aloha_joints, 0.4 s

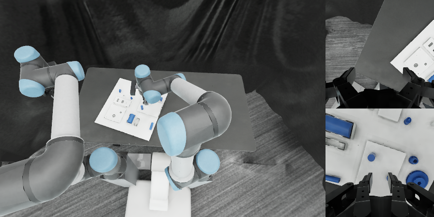R joints -156 -79 116 -127 -90 -66, 393 75 97, 0 0 -100, 100 0 0, 30. L joints -161 -104 113 -98 -90 -6, 320 500 274, 0 0 -100, 42 -91 0, 85. Camera -164 -27 1056, 46 0 -89, 2 -100 1
[-2.817, -1.822, 1.967, -1.717, -1.568, -0.109, 1.00, -2.717, -1.378, 2.029, -2.218, -1.572, -1.144, 0.35]

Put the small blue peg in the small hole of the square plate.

[-2.817, -1.822, 1.967, -1.717, -1.568, -0.109, 1.00, -2.782, -1.324, 2.059, -2.307, -1.572, -1.671, 0.35]
